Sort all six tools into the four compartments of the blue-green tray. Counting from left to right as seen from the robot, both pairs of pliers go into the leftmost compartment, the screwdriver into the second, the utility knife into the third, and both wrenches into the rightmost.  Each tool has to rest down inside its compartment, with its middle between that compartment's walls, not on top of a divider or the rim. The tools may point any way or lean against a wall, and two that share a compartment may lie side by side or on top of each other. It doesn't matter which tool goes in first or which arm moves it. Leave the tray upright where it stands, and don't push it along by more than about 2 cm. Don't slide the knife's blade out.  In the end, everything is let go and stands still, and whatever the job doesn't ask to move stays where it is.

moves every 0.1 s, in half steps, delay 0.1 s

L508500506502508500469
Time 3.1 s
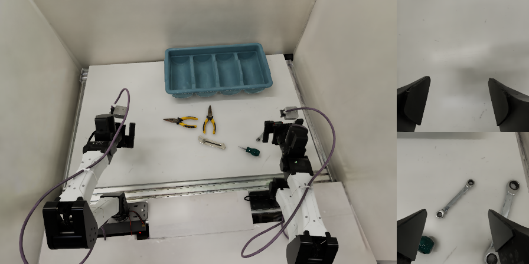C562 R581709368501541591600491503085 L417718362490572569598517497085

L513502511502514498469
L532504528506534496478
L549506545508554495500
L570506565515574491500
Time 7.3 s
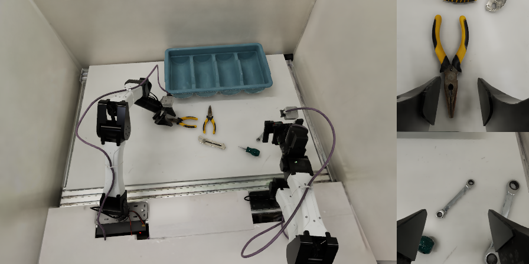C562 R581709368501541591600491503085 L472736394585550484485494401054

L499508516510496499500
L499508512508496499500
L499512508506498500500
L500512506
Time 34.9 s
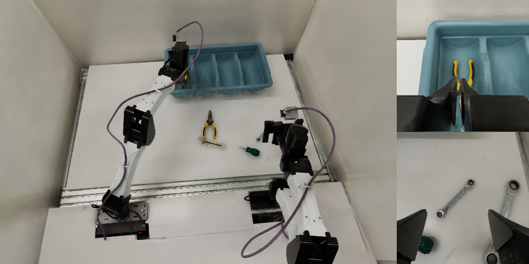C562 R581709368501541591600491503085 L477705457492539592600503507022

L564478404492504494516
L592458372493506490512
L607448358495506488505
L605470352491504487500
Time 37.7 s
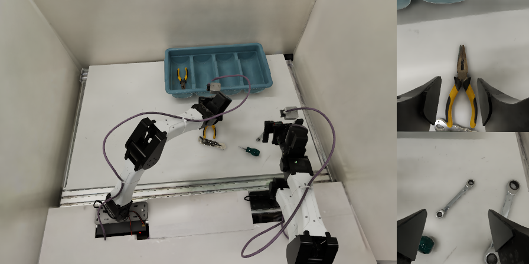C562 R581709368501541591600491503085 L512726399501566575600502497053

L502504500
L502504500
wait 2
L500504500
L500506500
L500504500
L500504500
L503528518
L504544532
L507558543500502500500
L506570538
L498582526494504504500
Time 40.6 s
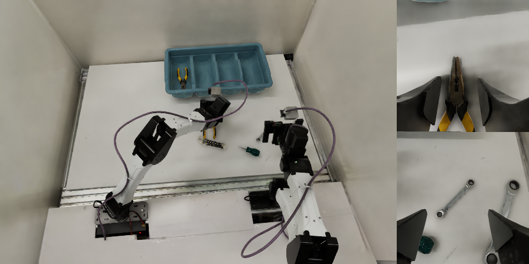C562 R581709368501541591600491503085 L514740405503565576600501496053

hold
L498502498
L496502496
L496502496
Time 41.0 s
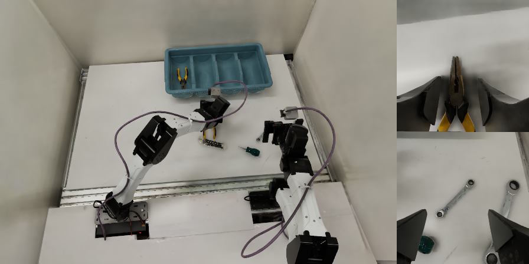C562 R581709368501541591600491503085 L514741405503565576600500495053

L496502496498500502460
L496502498498500502460
L496502498498500502460
L496502496498500504480
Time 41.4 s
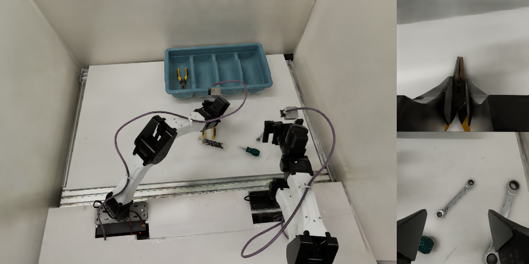C562 R581709368501541591600491503085 L514741406504565576600500495020

L496502496498500502480
L496502496498500502480
L496482496
L496462496
L496432496
L496404496
L496406498
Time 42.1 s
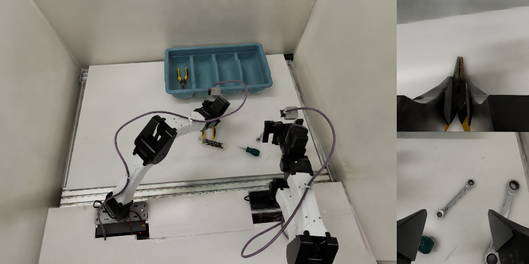C562 R581709368501541591600491503085 L514741405503566575600502495020

L502406504
L509406513510498493490
L513406517515498489490
L517388521515498489490
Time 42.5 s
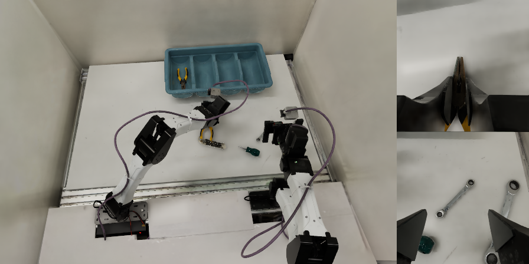C562 R581709368501541591600491503085 L511741402500571571600506494020

L517372523517498487490
L512328533519498485490
L506296538521498485490
L484272561525496486490
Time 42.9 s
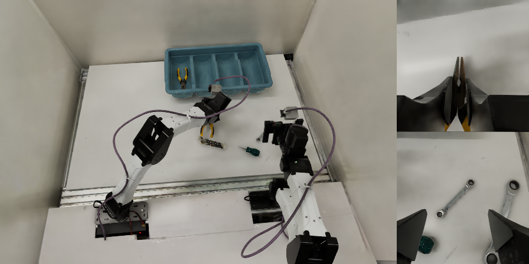C562 R581709368501541591600491503085 L512733404500570571600506494020

L465262580527496484490
L435300608531494484490
L412342629533494484490
L399394644537496486490
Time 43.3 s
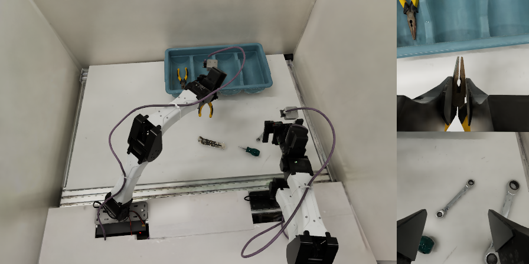C562 R581709368501541591600491503085 L507707417502562578600499498020

L402422658541498485490
L419434667547500479490
L435448672552502477490
L454464655547506479490
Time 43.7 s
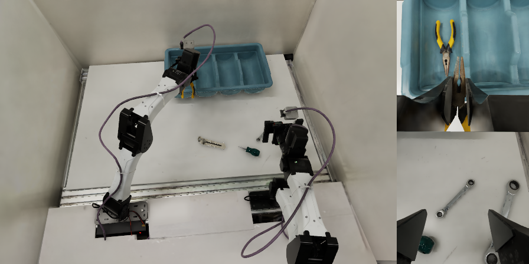C562 R581709368501541591600491503085 L486700439499552585600495504020

L467470636543506481490
L488460599537508484490
L503442574535508484490
L517432545531508488490
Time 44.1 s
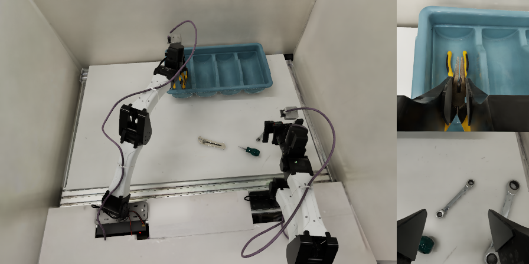C562 R581709368501541591600491503085 L476706457501544590599489504020

L522428531529506488490
L525434524525506490490
L521440521523504491490
L519444519521504491490
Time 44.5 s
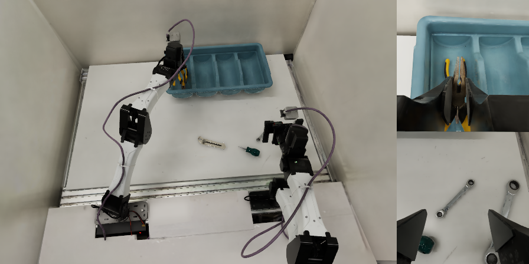C562 R581709368501541591600491503085 L476704459503540592599487502020

L517446519520502493490
L517452517518502493490
L513466513514502495490
L510482507508502497490
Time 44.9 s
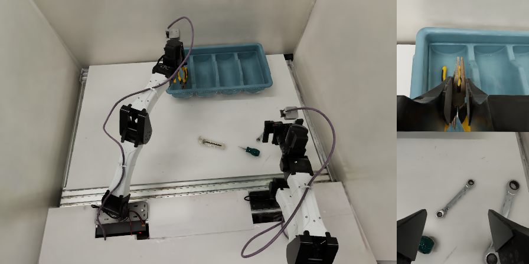C562 R581709368501541591600491503085 L477698461505534594599484500020

L504498502
L502506500
L500508498
L500510498
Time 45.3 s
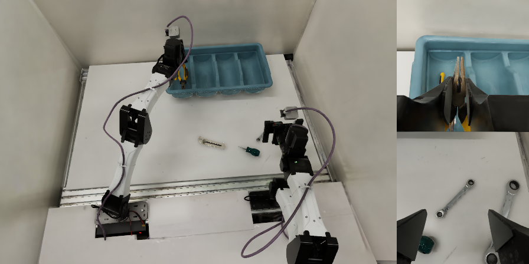C562 R581709368501541591600491503085 L478696463505530595599483500020

L500508498
L498508498
L498508498
L500506498
L500506498
L498506498
L498506498
L500506498
L500506498
L500506498
L498506498
L498506498
L498504500
L500504498
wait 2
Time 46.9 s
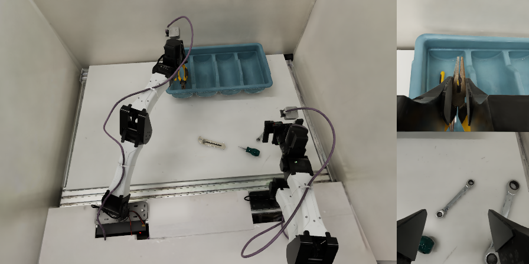C562 R581709368501541591600491503085 L478697462505531595599483500020

hold
hold
hold
L500518504
L500538506498500500490
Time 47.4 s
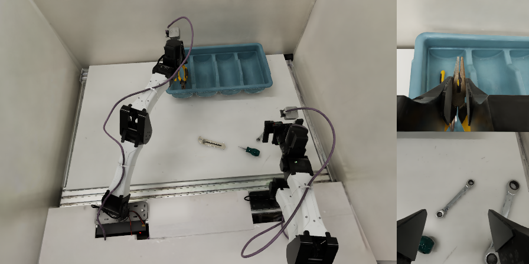C562 R581709368501541591600491503085 L478698462505532595599484500020

L499574510494502500490
L499592516494502498490
L501608520494502498490
L499618522492502498490
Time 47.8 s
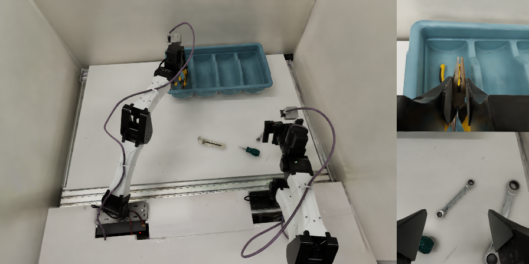C562 R581709368501541591600491503085 L478708462506536593599485499020

L495600520494500498490
L493574520498500496490
L491540517
L493530516500500496490
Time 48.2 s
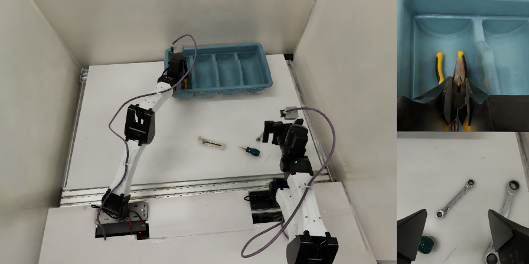C562 R581709368501541591600491503085 L479725463507542591599485499020

L493518514
L493508514
L493498512504498496514
L493492512504498496513
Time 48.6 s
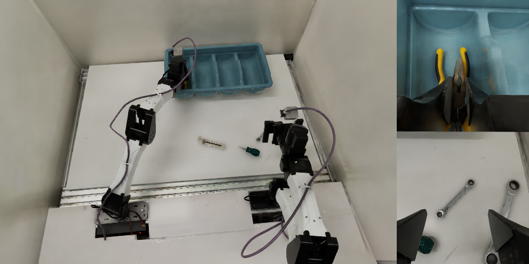C562 R581709368501541591600491503085 L479730464508542590599485499020

L493490512504498496512
L493494510
L493494510
L494496508
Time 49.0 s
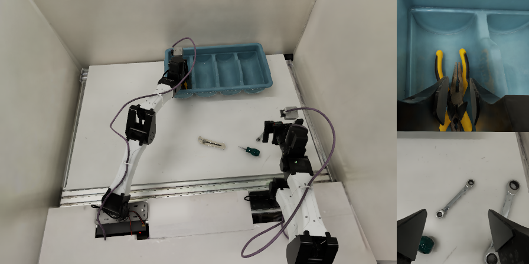C562 R581709368501541591600491503085 L479729464508541591599485499032

L496500506
L498504502
L500506500
L502504498
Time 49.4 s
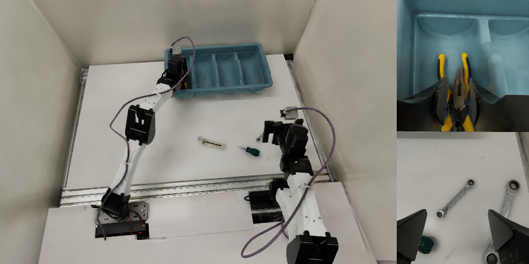C562 R581709368501541591600491503085 L478728465507540591599484499032

hold
hold
hold
R496504496498492500477 L502488492
R493508492496484502477 L503474486
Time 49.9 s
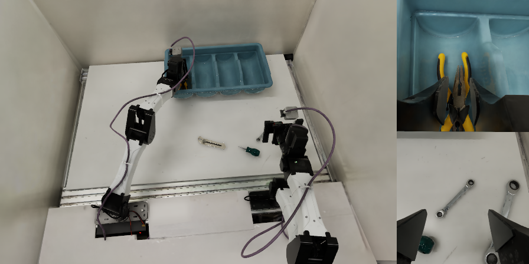C562 R581709368501541591600491503082 L478729465507540591599484499032

R483520481492460501484 L502440466
R472530470488438501500 L501402446
R454540459484414501500 L491358419502500500500
R435546452480394501500 L480312411508498499500
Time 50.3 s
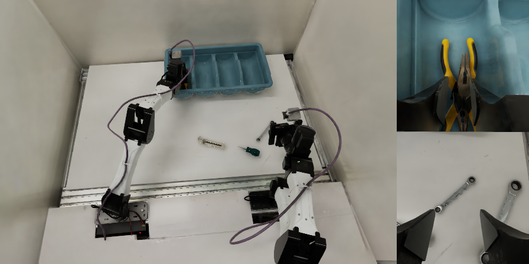C562 R582712366491544590599492514063 L476732460506547588599486501032

R423540451482386501500 L461326391508498501540
R421526451490386501500 L445364380504496502540
R425520449496390502500 L422426363496494506540
R431518444498394502500 L405470358489494509514
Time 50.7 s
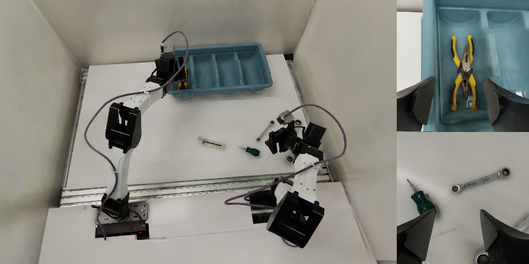C562 R577720361454556569582497557063 L470709444507546589599485500073

R439516444498404502500 L393488353487492511510
R443512444500414502500 L383482354489492511500
R451502451502434504500 L383472356491494509500
R457494457502450506500 L389468353491498509500
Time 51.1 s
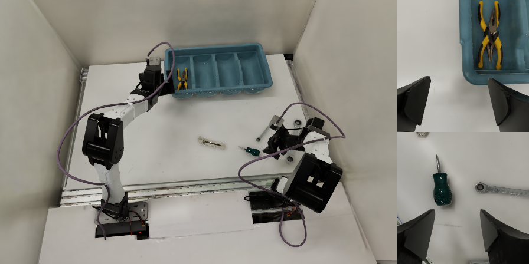C562 R573726357432561541551499586063 L455710422501554584599489506084

R466488468499468508500 L393476349489500511500
R474486474497482510500 L394494341483500511500
R477486479495490510500 L394508337479502513500
R479488481495494510500 L394518333475502512500
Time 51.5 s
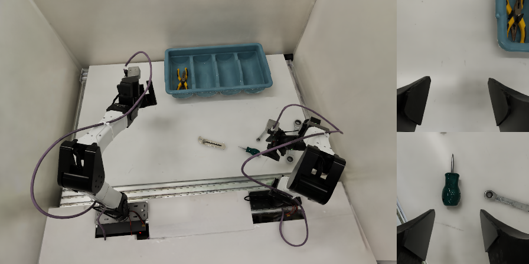C562 R570726355427561532537495593063 L437703401496555583599491511084

R481488483493496512500 L398522335473504512500
R481488483493496512500 L406526336471504512500
R483488485493498512500 L423532353471508510500
R485488489493498510500 L440538368471508508500
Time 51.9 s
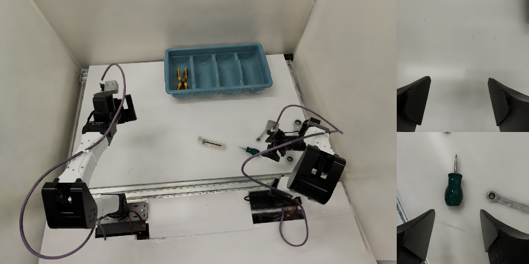C562 R570726354426561530535496594063 L419700380490559580599496516084

R486490493496500508500 L464544398474510504500
R490494497498500506500 L483546421476512502500
R496498500 L499542446478512503500
L506538460482512501500
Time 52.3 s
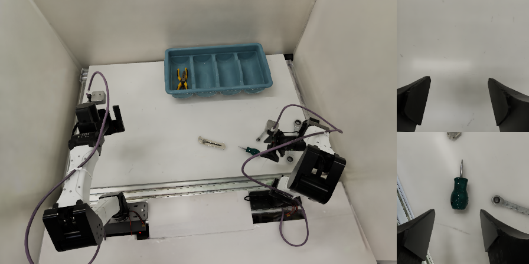C562 R568725353424559528534499594063 L411701369489563577599499516084

L510534469486508501500
L508530472488506501500
L506528474490506501500
L506526474490506501500
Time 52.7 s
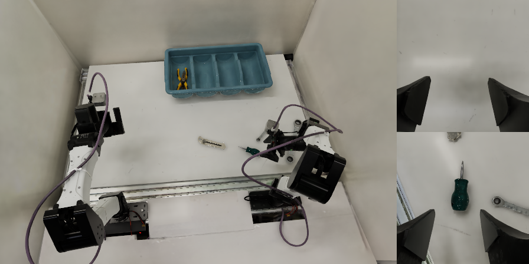C562 R567725353424558528534500594063 L411702367490565575599499514084

L505524478490504501500
L503514486494502500500
L500506494
hold
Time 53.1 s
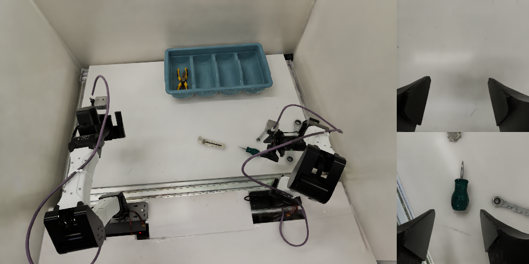C562 R567725353424558528534500594063 L412705364491568573599500512084

hold
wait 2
R482522507500504498500
R465538512500508498500
R453550511500512500500
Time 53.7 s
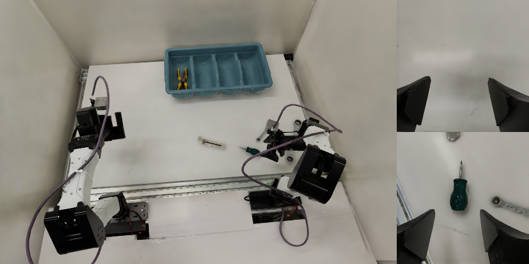C562 R567726353424558529535499594063 L412705364492569572599500512084

R463542512500514500500
R485538519502514500500
R497534520502512500500
R499536512502508500500
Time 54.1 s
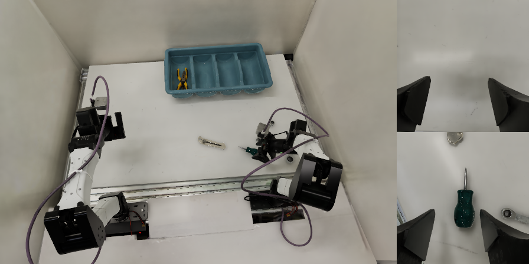C562 R561732353425559530538500593063 L412705364492569572599500512084

R498536504
R498530502
R498528502
R496526500
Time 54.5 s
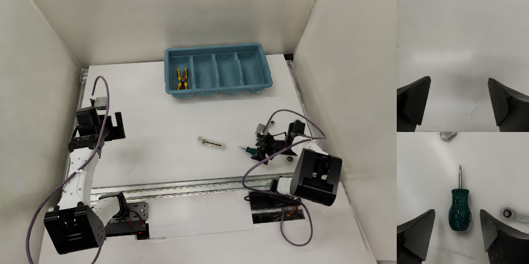C562 R561736355426558533540500592063 L412705364492569572599500512084

R494528496
R494524496
R496518496
R496512496
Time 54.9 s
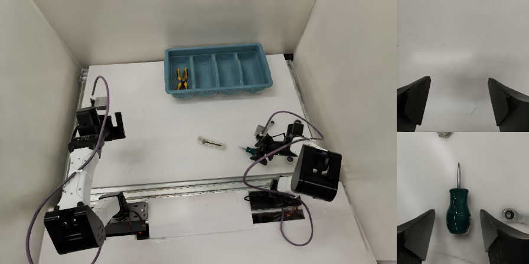C562 R561739355426558533540499592063 L412705364492569572599500512084

R496508494
R497508492
R495510490
R497508492
